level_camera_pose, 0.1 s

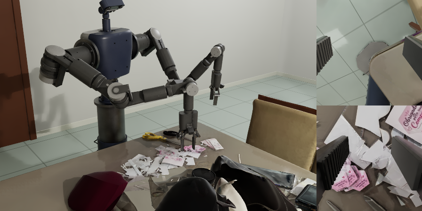R 147 813 1613, 2 100 3, -97 3 -24, 49. L 333 737 2075, -5 100 7, 11 8 -99, 74. Camera 863, 0 34 94, 100 0 0
R537703653502600503403503476049 L583684769495600507511508401074

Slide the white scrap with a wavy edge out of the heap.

R542705645505600500400505495054
